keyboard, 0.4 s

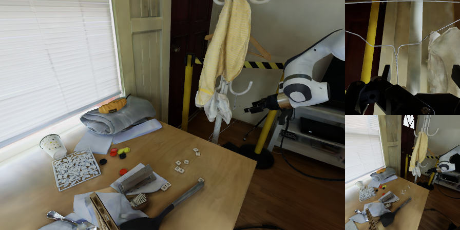R 432 464 859, -55 58 61, -70 7 -71, 88. Camera 616, 2 52 85, 100 -4 0

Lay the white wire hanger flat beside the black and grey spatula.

> a1 f1 w1
